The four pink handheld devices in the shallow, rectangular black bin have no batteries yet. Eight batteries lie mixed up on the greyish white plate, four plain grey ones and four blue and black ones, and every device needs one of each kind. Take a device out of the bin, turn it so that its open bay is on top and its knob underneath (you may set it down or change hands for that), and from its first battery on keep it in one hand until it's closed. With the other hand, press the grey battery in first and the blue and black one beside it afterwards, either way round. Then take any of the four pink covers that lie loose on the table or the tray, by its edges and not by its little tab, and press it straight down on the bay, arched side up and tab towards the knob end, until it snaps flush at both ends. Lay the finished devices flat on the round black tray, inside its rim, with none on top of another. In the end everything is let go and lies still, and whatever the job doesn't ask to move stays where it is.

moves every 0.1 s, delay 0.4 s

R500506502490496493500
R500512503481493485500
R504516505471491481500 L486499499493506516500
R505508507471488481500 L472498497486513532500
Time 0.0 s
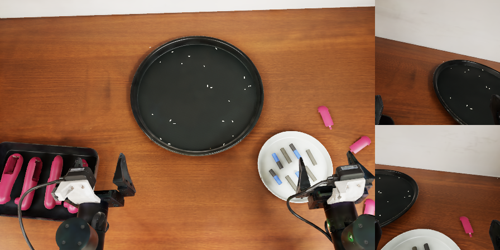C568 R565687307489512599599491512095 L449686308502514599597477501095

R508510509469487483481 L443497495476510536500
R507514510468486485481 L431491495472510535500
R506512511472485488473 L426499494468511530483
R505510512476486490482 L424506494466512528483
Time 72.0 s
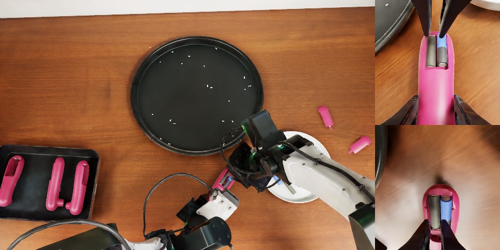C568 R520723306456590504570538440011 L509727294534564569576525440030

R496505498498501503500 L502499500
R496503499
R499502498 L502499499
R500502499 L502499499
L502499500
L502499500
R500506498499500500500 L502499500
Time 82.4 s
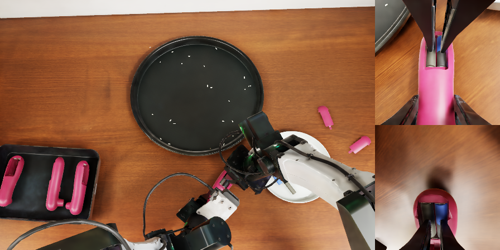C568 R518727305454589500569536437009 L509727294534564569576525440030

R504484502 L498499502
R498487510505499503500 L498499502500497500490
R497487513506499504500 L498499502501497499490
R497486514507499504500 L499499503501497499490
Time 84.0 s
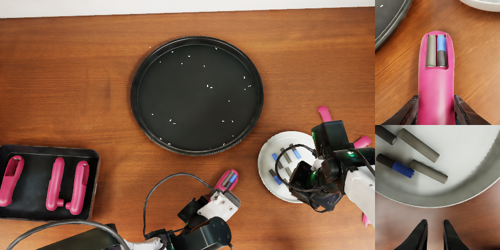C568 R563717292481598501586517452017 L510727294536565567575523438031

R563504494504488487506 L498499502
R545509497501491492508 L499499502
R531514498499493496506 L499499502
R517514501498494499500 L499500502
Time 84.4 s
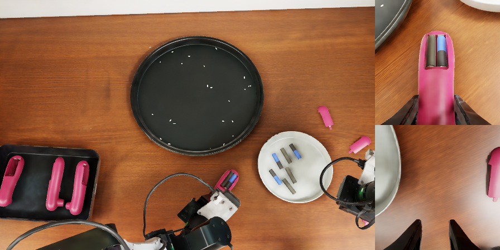C568 R590717287497600507591506459027 L510727294535565567575523438031

R510512503498495500500 L499499502
R507505505500497500500
R506500505
R506497505
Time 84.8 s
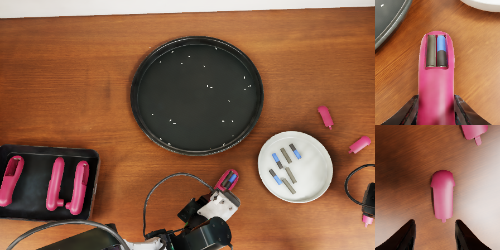C568 R601722285502600506593501464035 L510727294535565567575523438031

R506496506 L499499502
R506496505 L499499502
R505496505 L499499502
R504496505
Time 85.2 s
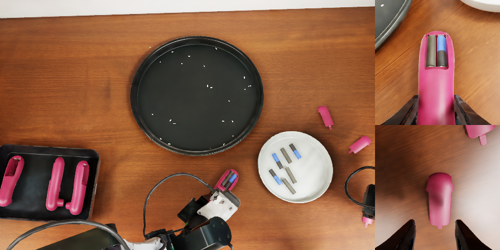C568 R601724285500600503594501466035 L510727294535565567575523438031

R503496505 L499500502
R503497504 L499499502
R503497504 L498500501
R503497504 L498500501
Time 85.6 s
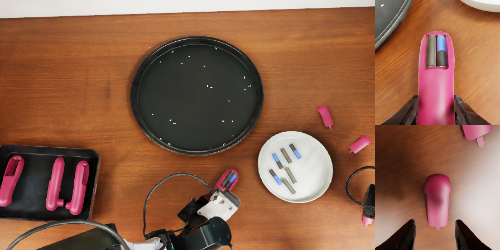C568 R602724285501600504594501467035 L510727294535565567575523438031

R502497503 L499500501
R502497503
R502497503
R502497503
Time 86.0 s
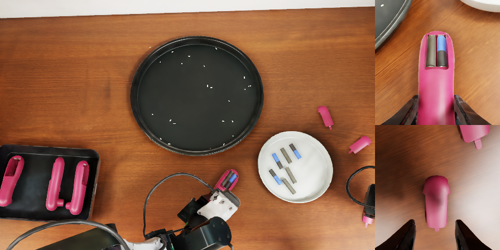C568 R602724285501600505594500467035 L510727294535565567575523438030

R502497503
R501498502
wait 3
R500507500498500502500
R499514500496500503500
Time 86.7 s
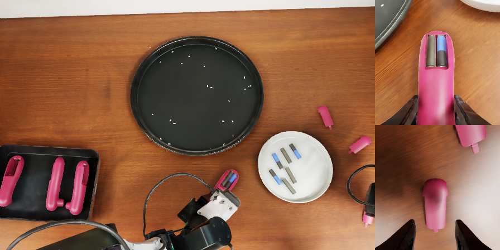C568 R603724286502600505594500467035 L510727294535565567575523438030

R499519499494500504500
R497521496493500505500
R497517497495500504500
R498512498496500503500
R498509498497500502500
R498508499
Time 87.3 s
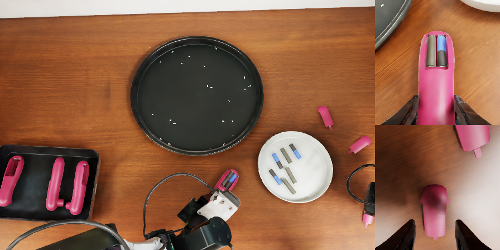C568 R603727286499600502594501467035 L510727294535565567575523438030

R498506498
R498506497
R498505497
R497505498
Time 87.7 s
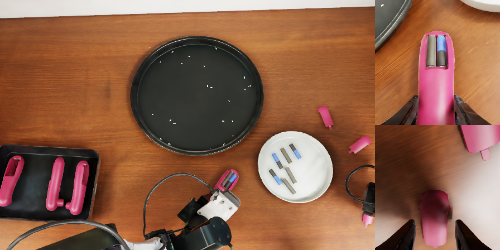C568 R604729287498600501594502467035 L510727294535565567575523438030

R498504498
R499502499
hold
hold
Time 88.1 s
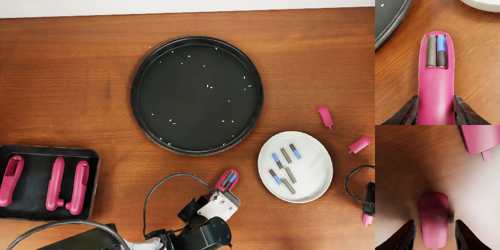C568 R603730286498600500594502467035 L510727294535565567575523438030

hold
R500500500500500500474
R500500500500500500474
R500500500500500500486
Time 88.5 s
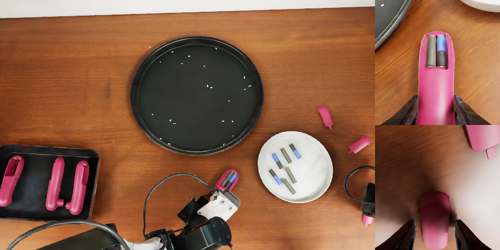C568 R603731286497600499594503467035 L510727294535565567575523438030

R500500500500500500489
R500500500500500500489
R500500500500500500489
R501481505503503499490
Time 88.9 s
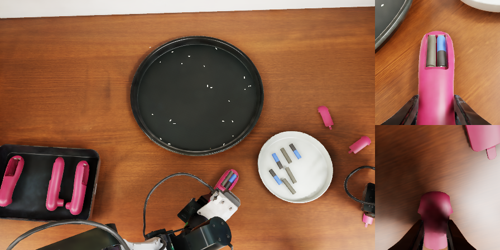C568 R603731286497600499594503467020 L510727294535565567575523438030

R502462509505507497490
R488457513505511497490 L499500501497494495490
R473461516505513498490 L499500501494488489490
R447472515501512502490 L500499502493485485490
R432477516500513504490 L501499501492485483490
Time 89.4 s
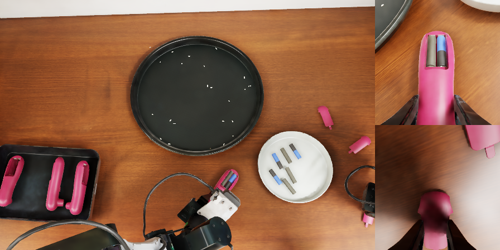C568 R603727286496600498594503465020 L510727294535565567575523438030

R423483517498512504490 L502499500493489487490
R420488516496514505490 L503500499494493490490
R419492515496514504490 L504499499496496493490
R420495514495514504490 L505499498497499495490
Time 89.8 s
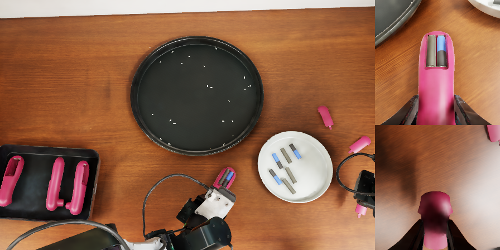C568 R589716291497600498592502462020 L509727294533564569585512448030

R420496514496513504490 L506499498498500496490
R420497515496513504490 L506499498498501497490
R422500514496511503490 L505500498498502498490
R424503513496510503490 L506500498498502498490
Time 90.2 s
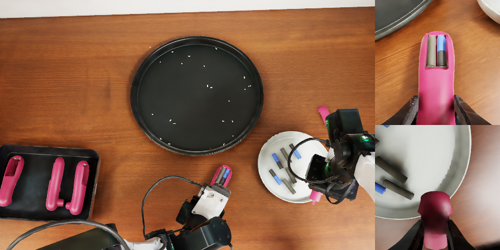C568 R562713298494600496592504460020 L508727295532564570589505454030

R435506511497508502490 L506500498499502498490
R444508509497507502490 L506500498498502498490
R460510505496505501490 L505500498498502498490
R471512502496504500490 L505500498498502498490
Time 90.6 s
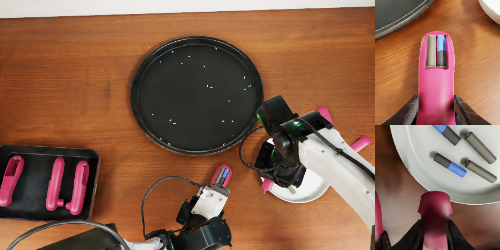C568 R535713304491599492590505456020 L508727295532564570589504455030

R484513498496503500490 L505500498499502498490
R491513496496502499490 L506500498499502498490
R495508496497502499490 L505500498498502499490
R496504497 L505500498498502499490
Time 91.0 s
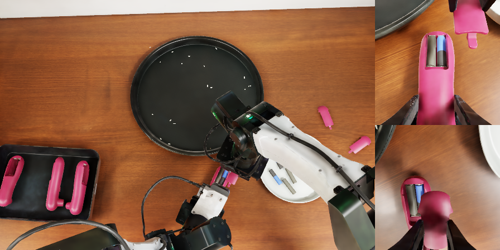C568 R520717307489599489588505453020 L508727295532564570589504455030

R496501497 L506499498499502498490
R496500498 L506499498499502498490
R496501497 L506500498499502498490
R496501497 L506500498499502498490
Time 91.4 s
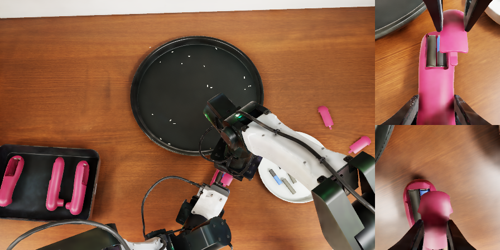C568 R519720307490599487587502451020 L508727295532564570589504455030

R497501497 L505500498498502499490
R499501498 L505500498498502499490
L506500498499502498490
L506499498499502498490
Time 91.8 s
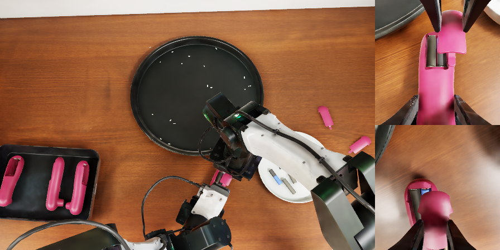C568 R518720307490599487587502451020 L508727295532564570589504455030

L505500498498502498490
R496504502500496503490 L505500498499502498490
R491507504500492505490 L505500498499502498490
R492507502500493504490 L505500497498502499490
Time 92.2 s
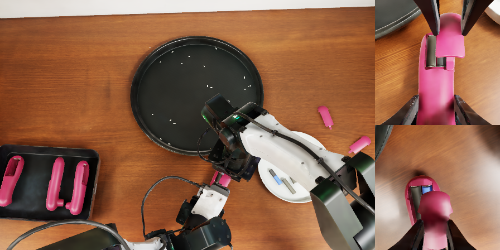C568 R518720306490599487587502451020 L508727295532564570589504455030

R495505501500494503490 L505500498498502499490
R498502501500496502490 L506499498499502498490
R499501500500497501490 L507499498499502498490
R500501500500497500490 L506500498499502498490
L506500498499502498490
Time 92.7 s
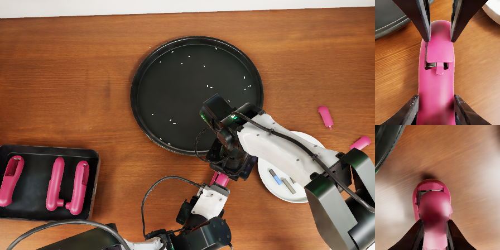C568 R515722307487598487588506454020 L508727295532564570589504455030

L505500498499503499490
L505500498499502499490
L505500497499503499490
L505500498499502499490
